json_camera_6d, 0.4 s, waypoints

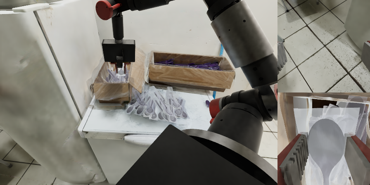R -91 -107 678, -4 70 72, -100 0 -6, 31. L -617 568 469, -53 20 82, 70 -45 56, 70. Base. Head -48 40. Camera 547, -1 -77 -64
{"right": {"position": [-0.091, -0.107, 0.678], "rotation": [0.041, 0.716, -0.696, -0.998, 0.003, -0.056], "gripper": 0.031}, "left": {"position": [-0.617, 0.568, 0.469], "rotation": [-0.483, -0.870, -0.095, 0.696, -0.448, 0.562], "gripper": 0.070}, "base": [0.000, 0.000, 0.000], "head": [-0.837, 0.698]}

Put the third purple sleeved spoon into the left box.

{"right": {"position": [-0.126, -0.071, 0.732], "rotation": [-0.044, 0.670, -0.741, -0.999, -0.042, 0.022], "gripper": 0.027}, "left": {"position": [-0.618, 0.568, 0.469], "rotation": [-0.483, -0.871, -0.096, 0.696, -0.448, 0.561], "gripper": 0.070}, "base": [0.000, 0.000, 0.000], "head": [-0.836, 0.698]}
